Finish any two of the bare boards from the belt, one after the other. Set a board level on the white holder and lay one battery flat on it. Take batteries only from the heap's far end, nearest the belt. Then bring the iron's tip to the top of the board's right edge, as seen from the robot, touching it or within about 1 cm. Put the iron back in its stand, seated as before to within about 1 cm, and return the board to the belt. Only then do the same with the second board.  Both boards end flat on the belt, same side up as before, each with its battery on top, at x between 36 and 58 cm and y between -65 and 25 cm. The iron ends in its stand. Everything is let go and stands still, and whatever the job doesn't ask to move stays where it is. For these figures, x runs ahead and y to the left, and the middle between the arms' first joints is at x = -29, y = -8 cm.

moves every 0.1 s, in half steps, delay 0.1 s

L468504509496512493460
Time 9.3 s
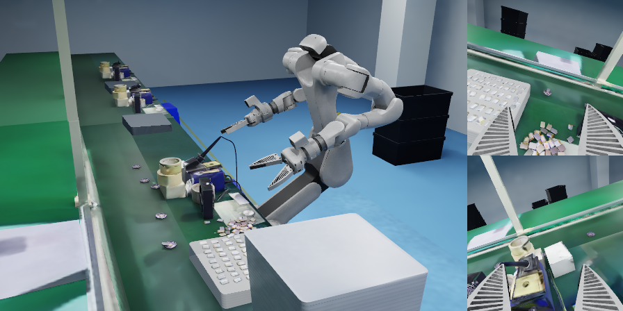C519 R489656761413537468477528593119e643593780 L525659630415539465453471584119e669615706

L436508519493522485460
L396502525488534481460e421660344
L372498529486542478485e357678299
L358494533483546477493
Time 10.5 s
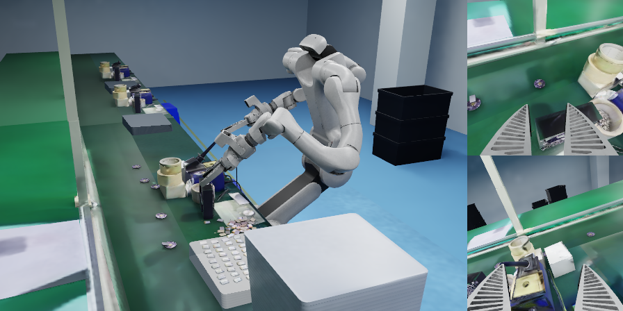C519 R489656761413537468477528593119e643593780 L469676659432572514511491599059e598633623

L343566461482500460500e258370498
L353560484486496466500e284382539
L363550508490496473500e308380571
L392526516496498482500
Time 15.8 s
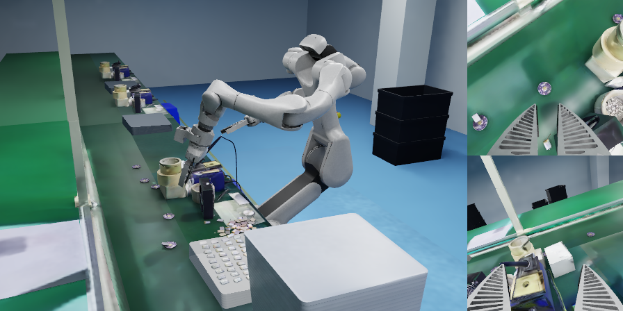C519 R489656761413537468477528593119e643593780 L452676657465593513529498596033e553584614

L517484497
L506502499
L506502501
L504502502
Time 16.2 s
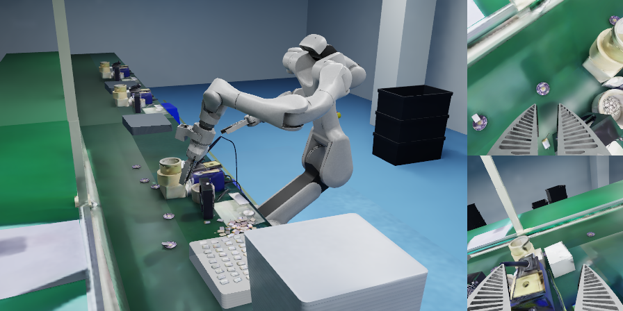C519 R489656761413537468477528593119e643593780 L454674657465593513530498595033e554584614

L504502502
L504502502
hold
hold
hold
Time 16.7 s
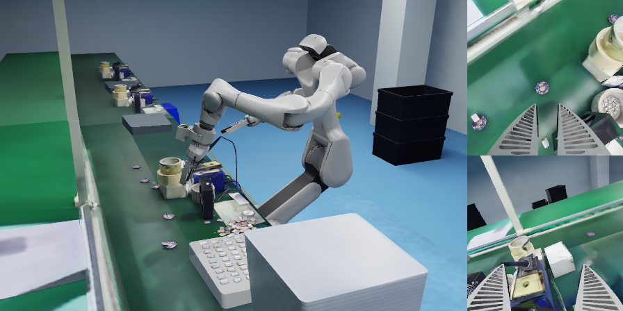C519 R489656761413537468477528593119e643593780 L454674657465593513530498595033e553585614

hold
L487530501500494500527
L471562502500486500527
L456600502499478498516
L448620504499474498500e454532548
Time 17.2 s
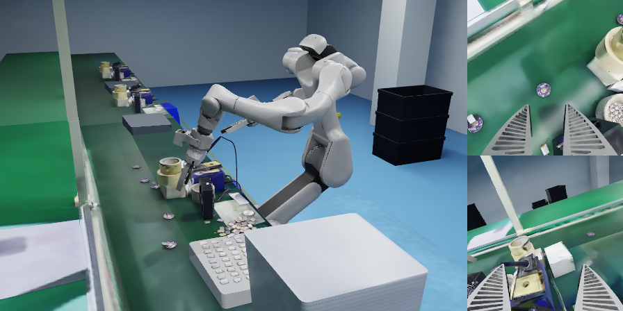C519 R489656761413537468477528593119e643593780 L450681657464593511524498597057e551587616

L455604507499478498500e458522545
L456568502499482503500
L472532501499490503500
L494518501
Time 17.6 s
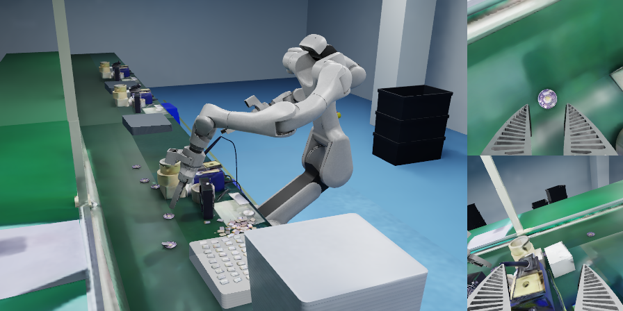C519 R489656761413537468477528593119e643593780 L443700658464593506511498599058e545593624

L496504498
L497502495
L497502495
hold
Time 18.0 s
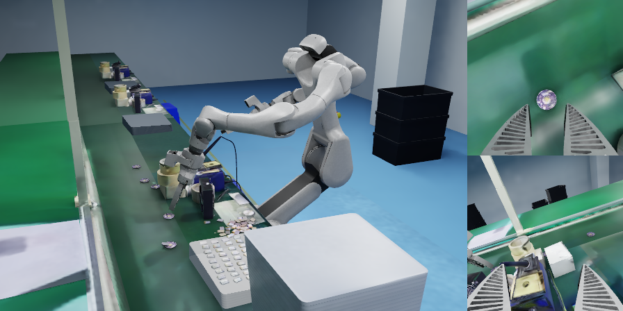C519 R489656761413537468477528593119e643593780 L442700658464593505510498599058e544593625

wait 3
L485516502
L471530502
L467534504
L468532506
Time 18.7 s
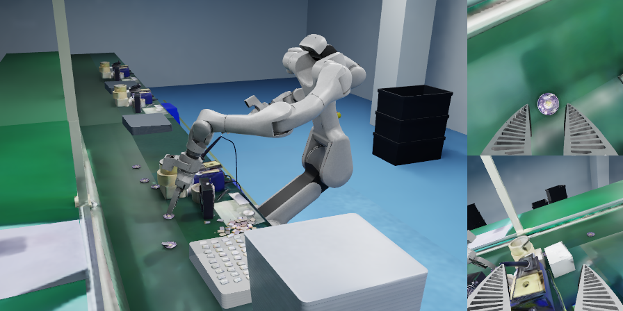C519 R489656761413537468477528593119e643593780 L439705658464593505510499599058e541594628

L480526506
L489520505
L494514501
L498510501
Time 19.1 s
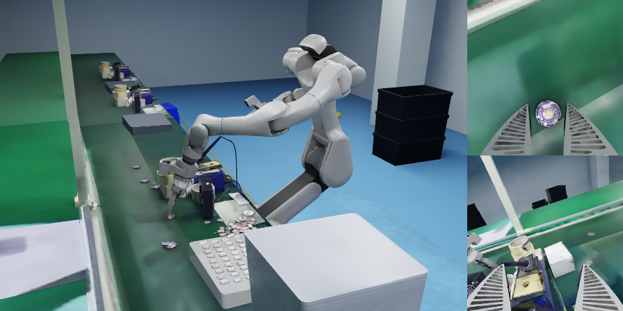C519 R489656761413537468477528593119e643593780 L436710658464593505510499599058e538594633

L500508500
L501508502
L503504501500500500487
L503502501500500500488
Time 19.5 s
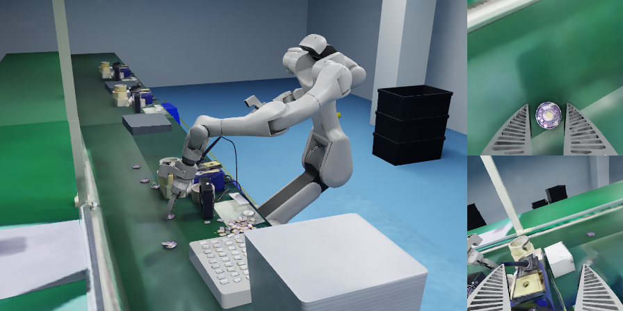C519 R489656761413537468477528593119e643593780 L435711658464593505510499599056e537594634

L501502502500500500482
L501500502500500500490
L501500502500500500493
L501500502500500500494
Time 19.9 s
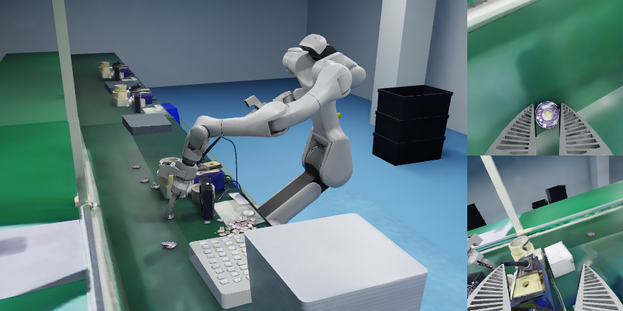C519 R489656761413537468477528593119e643593780 L435712658464593505510499599040e537595634

L501500502500500500494
L501500502500500500504
L506468501
L512436500
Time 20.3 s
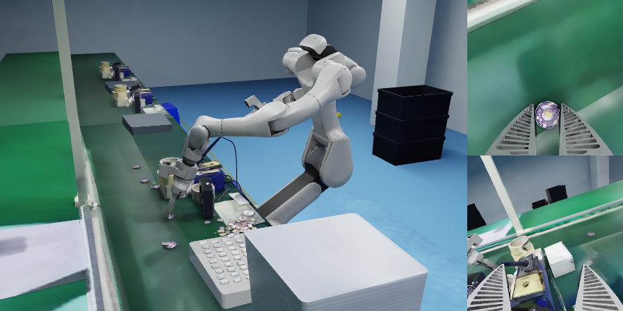C519 R489656761413537468477528593119e643593780 L436711658464593505510499599040e538594633

L527404490500508500500
L540388482500514500500
L550378471498518501500
L556374469497520502500
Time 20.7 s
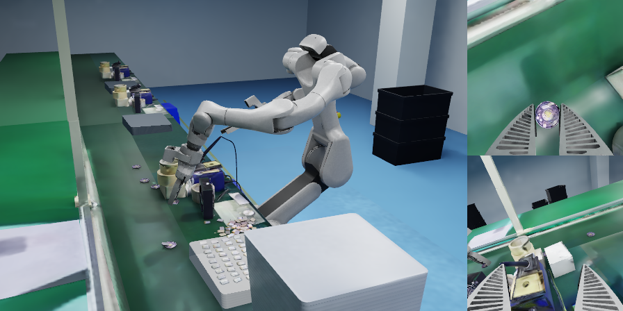C519 R489656761413537468477528593119e643593780 L442693658465593508516497599040e544589623

L577388475497522502500
L594404481498524501500e574432437
L617444490497528499500e587444439
L620462496497528502500
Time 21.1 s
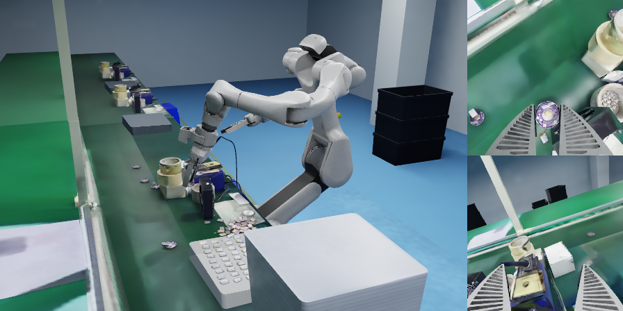C519 R489656761413537468477528593119e643593780 L462672657467593515535498594040e560579610

L633488504498528501500
L638504505498526501500
L641528503497528499500
L639544500497528499500e614484478
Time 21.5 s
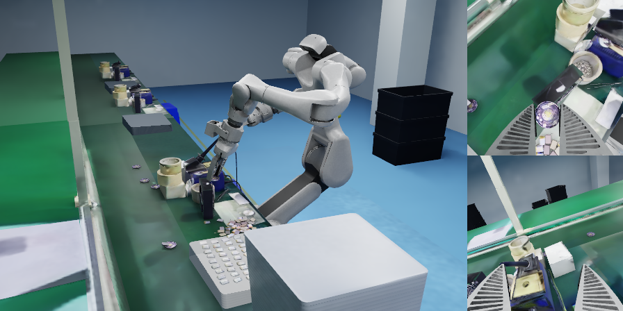C519 R489656761413537468477528593119e643593780 L484671659468593520551499586040e578576602

L631566498499526498500e609484489
L617572495500526500500
L613586495501524497500
L613594495502524496500
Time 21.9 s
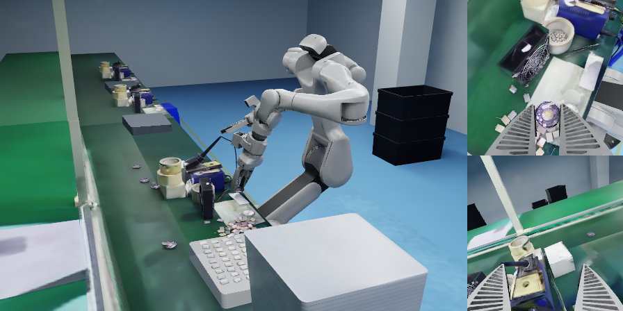C519 R489656761413537468477528593119e643593780 L508683659472593525567500575040e598574600

L577570499499516494500
L564550505503510498500
L559546503504510500500e570544522
L565550506505508497500e562538520
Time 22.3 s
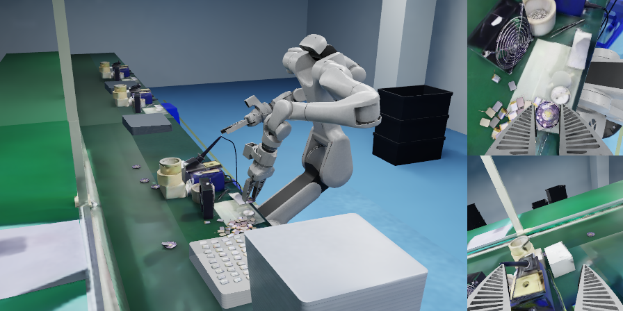C519 R489656761413537468477528593119e643593780 L517692657474593525574502567040e606577601

L568550507506506494500e550528516
L562542508505504492500e535518511
L556536510505502492500e521512508
L547534511504500491500
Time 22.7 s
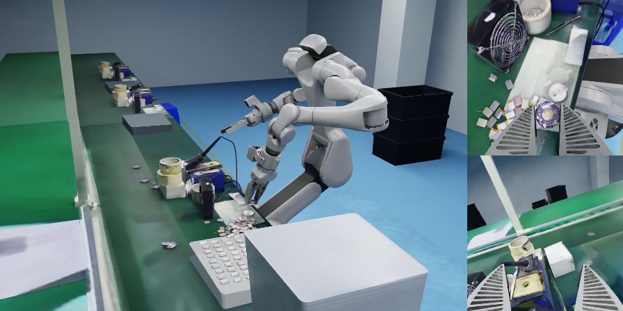C519 R489656761413537468477528593119e643593780 L520694657474593527576502565040e613580603

L525522506503500493500e493504497
L504506500e491498496
L494496494
L495498496
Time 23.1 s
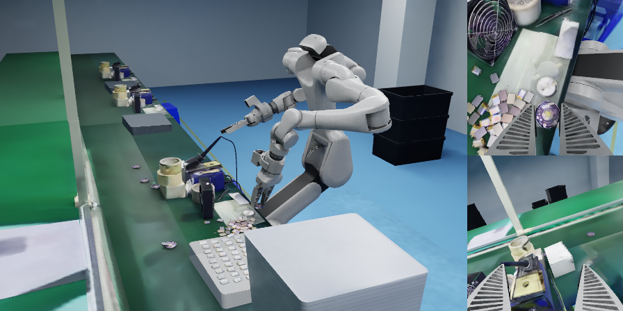C519 R489656761413537468477528593119e643593780 L525698658477593529576498565040e614581604

L503504501
Le491498496
L496498498e491496496
L496498498
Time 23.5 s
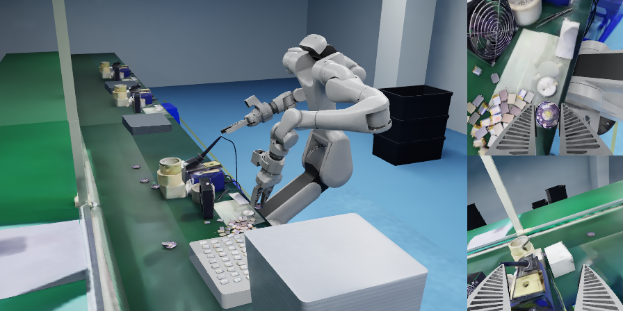C519 R489656761413537468477528593119e643593780 L525698658477593529576498565040e614581604

hold
hold
hold
hold
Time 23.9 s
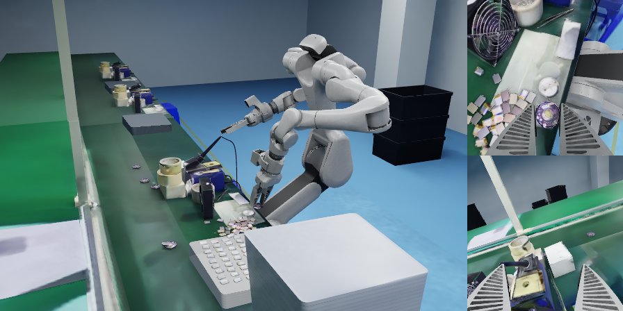C519 R489656761413537468477528593119e643593780 L525698658477593529576499565040e613585604

L485514521
L469528541
L443520559
L432518557500500507500
L451520538
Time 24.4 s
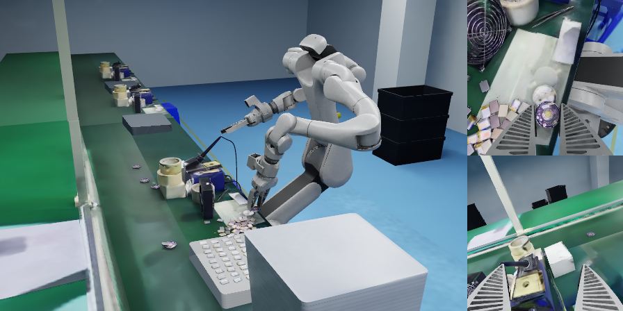C519 R489656761413537468477528593119e643593780 L521705666479593529576497565040e609599604

L467520516
L487516501
L493510500
L493506497
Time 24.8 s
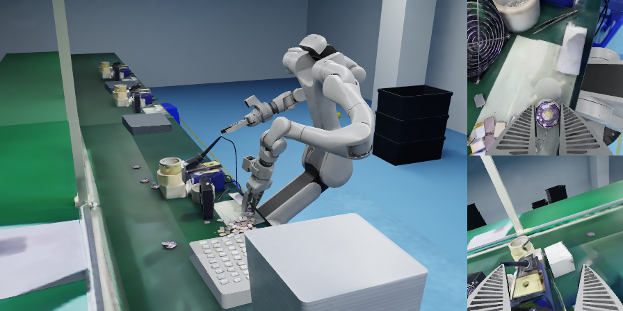C519 R489656761413537468477528593119e643593780 L516709669477593529576498565040e604606605

L496504498
L497502499500500500518
L497502499500500500518
L497500499500500500513
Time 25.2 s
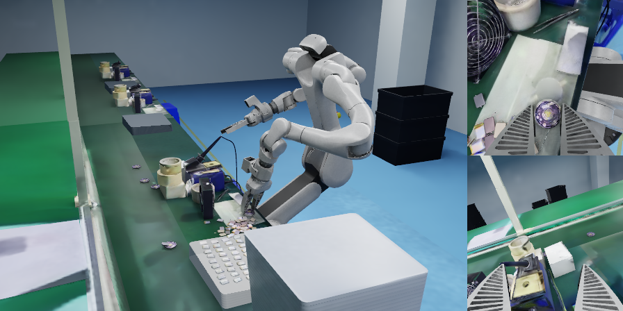C519 R489656761413537468477528593119e643593780 L516710669477593529576498566055e604607605

hold
hold
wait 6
L495470496499498498500
L491440494499496498500
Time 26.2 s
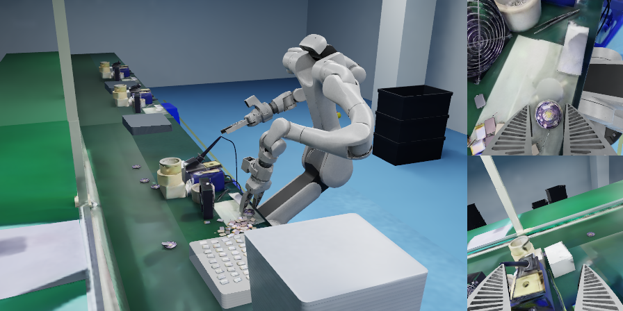C519 R489656761413537468477528593119e643593780 L516709669477593529575498566056e602606605

L455446474493480493471
L431472454489464486471
L390476418479450485485e339410492
L365470398476442484500e326406508
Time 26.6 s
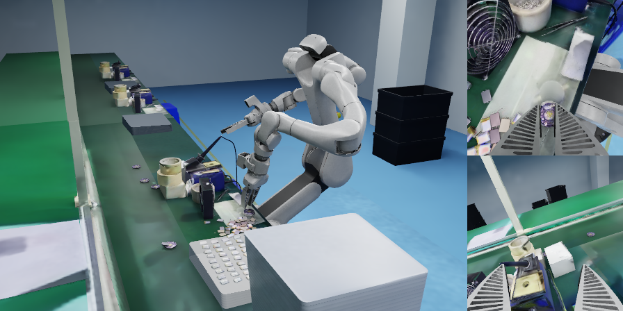C519 R489656761413537468477528593119e643593780 L513705668481595525567493574024e592602604

L365480398475444483500e331426524
L362488400475446483500e339440537
L381504423480462491500e375460538
L407516461488482500500e425480531
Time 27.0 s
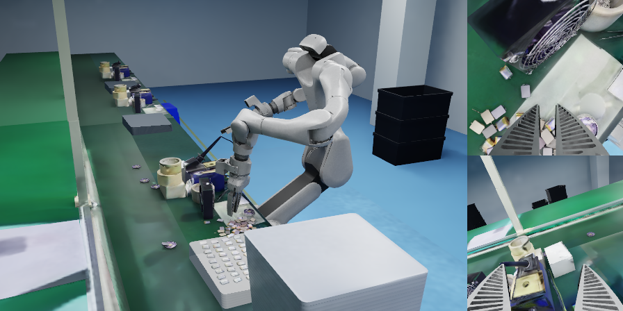C519 R489656761413537468477528593119e643593780 L494708652488599508541498591025e569594607

L458512498
L486502504
L497498502
hold
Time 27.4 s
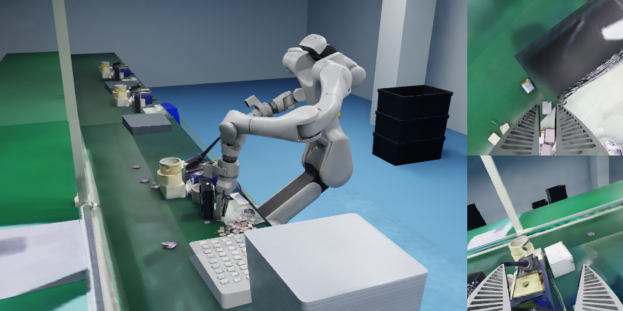C519 R489656761413537468477528593119e643593780 L489710652487599506539499592025e562592610

hold
L496504500
L494508499
L498510501
L504512502e494478499
L504510502e492470498
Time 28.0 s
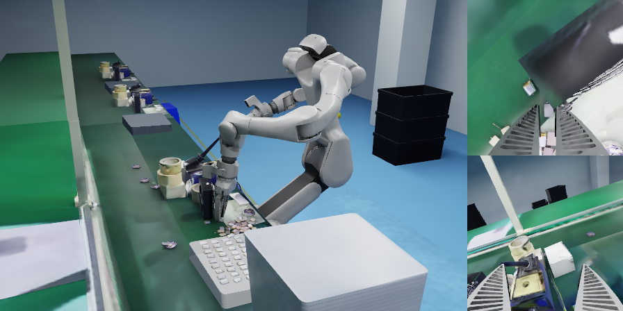C519 R489656761413537468477528593119e643593780 L489712652488599506539499592025e561592610

L500500500500500500500
L500500500500500500500
L494494499
L496494498
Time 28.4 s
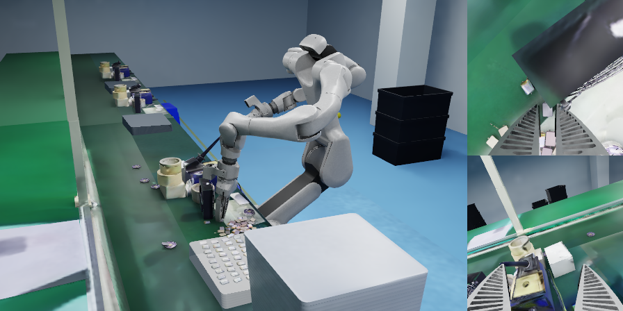C519 R489656761413537468477528593119e643593780 L488711651487599506539499592025e561592610

L500498500500500500484
L500498500500500500484
L500498500500500500492
Le494484499
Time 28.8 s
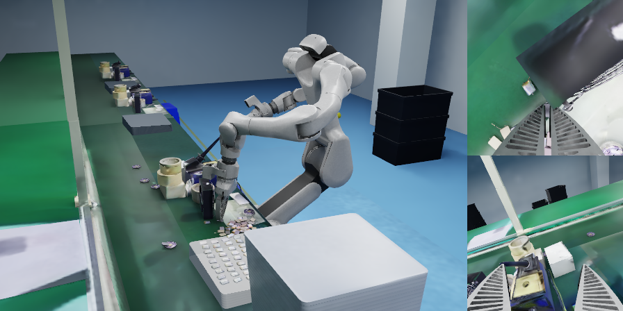C519 R489656761413537468477528593119e643593780 L488711651487599506539500592007e561591610

Le494484499
L495496503
L500502504
L505504504
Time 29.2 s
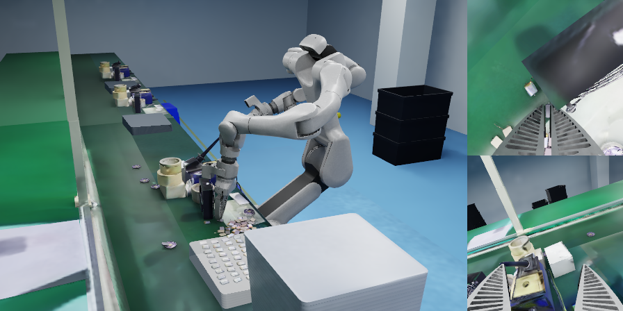C519 R489656761413537468477528593119e643593780 L488711651486599506539500592007e560590610

L504502502
hold
hold
hold
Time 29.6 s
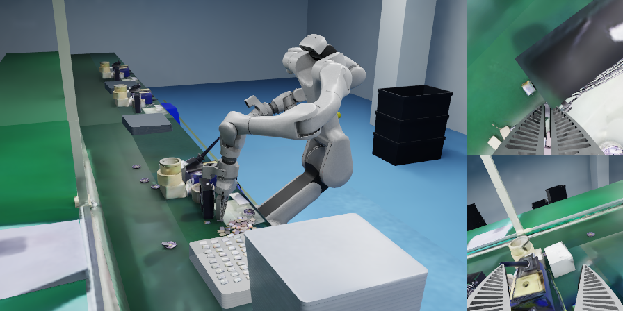C519 R489656761413537468477528593119e643593780 L488711651487599506539500592007e560590610

hold
hold
L500500500500500500519
L500500500500500500519
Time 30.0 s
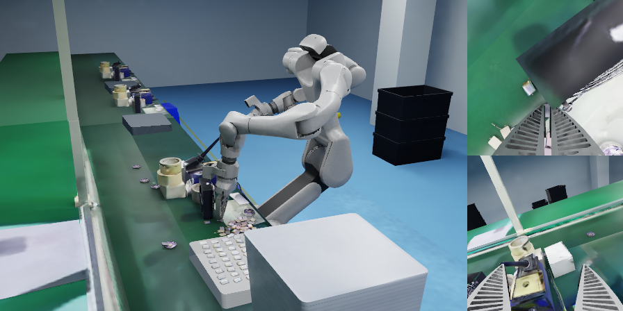C519 R489656761413537468477528593119e643593780 L488711651487599506539500592015e560589610

L500500500500500500512
hold
hold
hold
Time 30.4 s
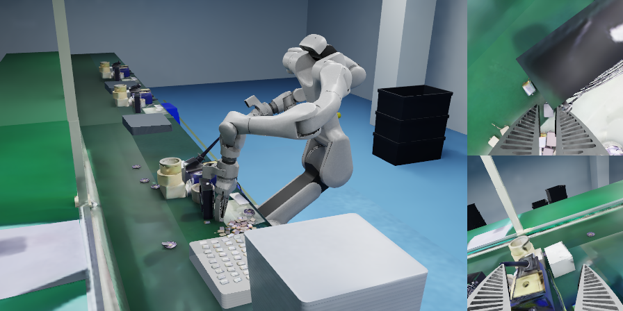C519 R489656761413537468477528593119e643593780 L488711651487599506539500592026e560589610

hold
L502500499
L503502501
hold
Le494474499
L502504499e492468498
L500500500500500500500
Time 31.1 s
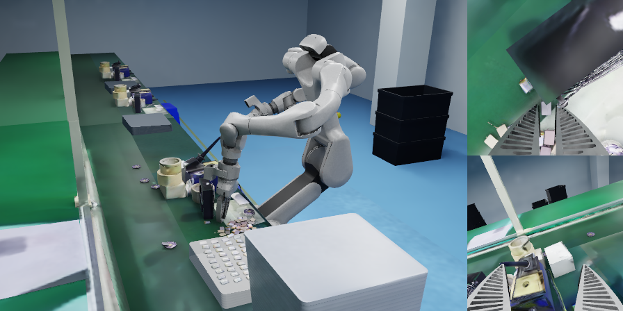C519 R489656761413537468477528593119e643593780 L488711652487599506539500592026e560589610

L500500500
L496496498
L495496496
L498498497
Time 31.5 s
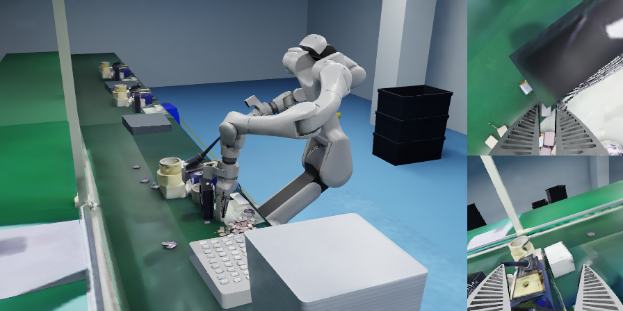C519 R489656761413537468477528593119e643593780 L489711652488599507539499592026e560589611

L498498497
L496498493
L495500492
L496500493
L497500495e501486497
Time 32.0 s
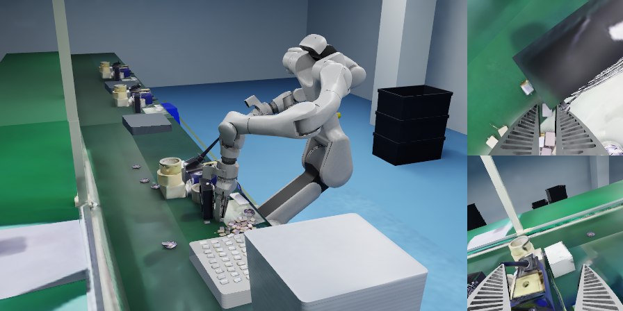C519 R489656761413537468477528593119e643593780 L488711652488599507539499592026e559588611

L498500497e501486497
L494496499
L497498499
hold
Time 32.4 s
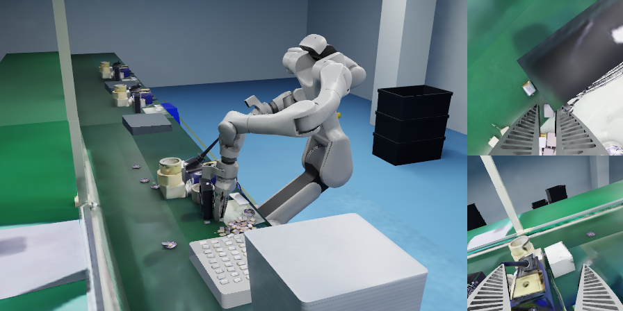C519 R489656761413537468477528593119e643593780 L488711651487599506539499592026e559587611

hold
hold
hold
hold
hold
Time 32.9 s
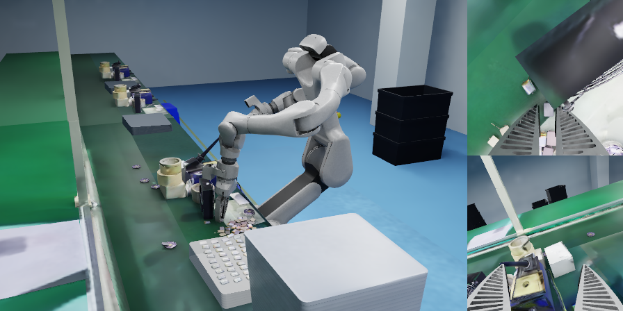C519 R489656761413537468477528593119e643593780 L488711651488599506539499592026e559587611

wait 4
Le501488497
Le501488497
L494496499
hold
hold
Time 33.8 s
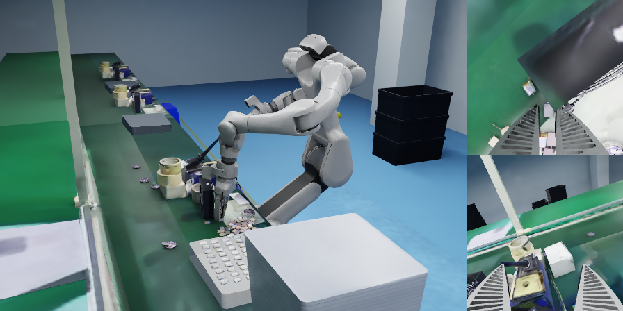C519 R489656761413537468477528593119e643593780 L488711651487599506539499592026e558586611

hold
L502504499
hold
Le499488498
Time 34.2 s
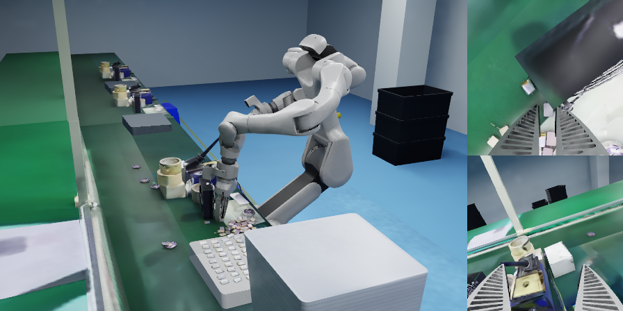C519 R489656761413537468477528593119e643593780 L489712651488599506539499592026e558586611

Le499488498
L494494501
hold
hold
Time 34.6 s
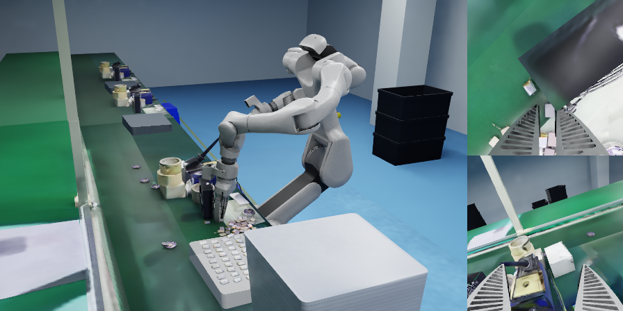C519 R489656761413537468477528593119e643593780 L488711651487599506539499592026e558585611

hold
hold
hold
hold
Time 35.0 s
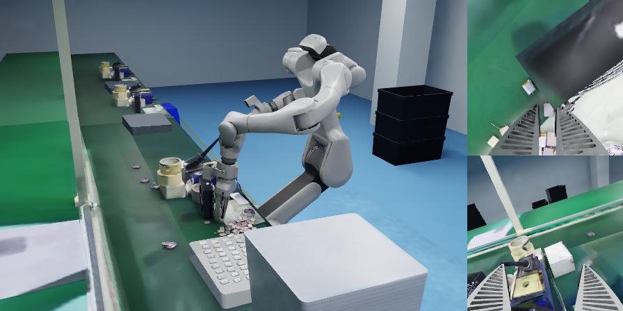C519 R489656761413537468477528593119e643593780 L488712651488599506539499592026e558585611

hold
L501502502
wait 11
L500502500
hold
hold
hold
hold
hold
L499502498
hold
hold
hold
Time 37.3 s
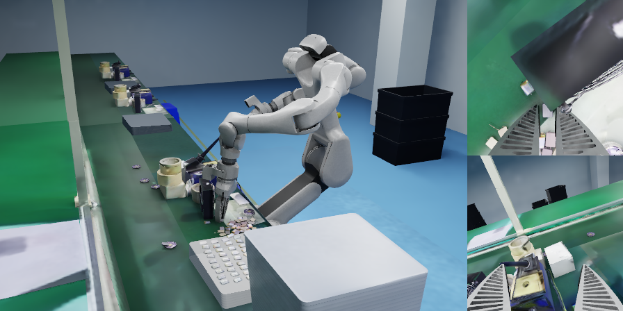C519 R489656761413537468477528593119e643593780 L488712651487599506539499592026e558585611

hold
hold
hold
L500502500
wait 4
L500498500
L502496499
L502494499
L502494499
L501496502
L501496502
L501496502500500500483
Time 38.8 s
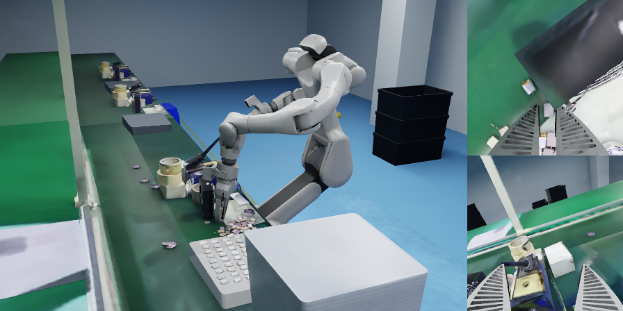C519 R489656761413537468477528593119e643593780 L488712651487599506539499592026e558585611

L501496502500500500483
L498496501500500500492
hold
hold
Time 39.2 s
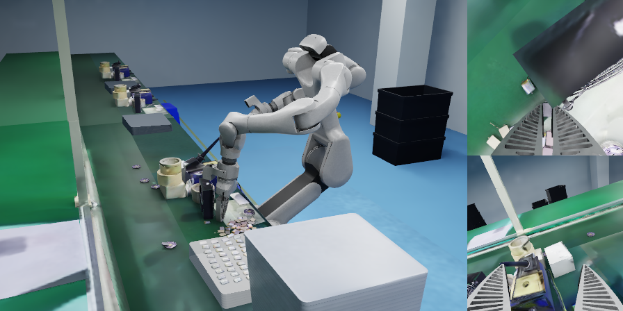C519 R489656761413537468477528593119e644593780 L489712651488599506539499592014e558585611

hold
L500500500500500500506
hold
L504474500
L510448501
R519496497510498508460e509462544 L537444510
R538494497519494519460e513436558 L564452519
R559502482528490525460 L590468531501502502500e555470470
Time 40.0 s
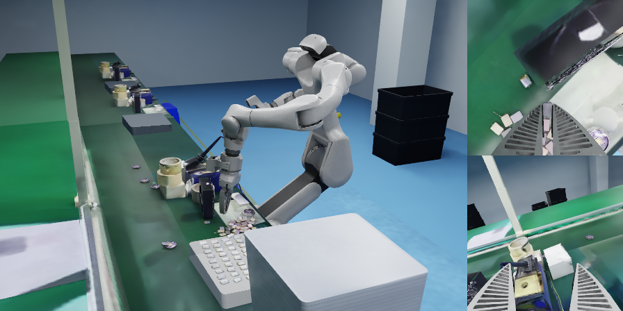C519 R491655761412535469476523594087e644590783 L494703653488599506539499592014e562581608

R563506472531490527486 L601480536e560474472
R558512457531490530493e500494523 L597478538
R550518445529492531500e496524528 L597482538502502503500
R540516440523490526500 L581488532
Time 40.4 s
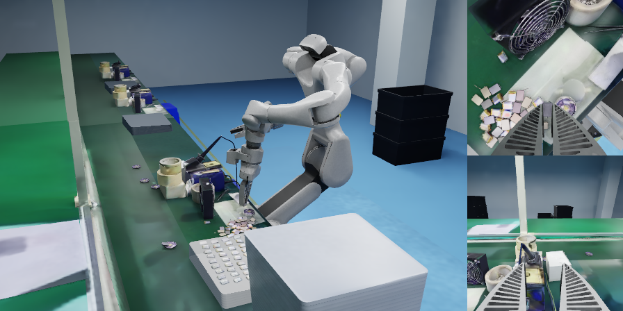C519 R504659753407522469467491594059e645584787 L516698661486599507541499591014e574577603

R530512450518492522500 L568494526
R513504475509498511500e495520508 L537500514
R502500492e498508515 L517502508e502494499
L505502504e496494500
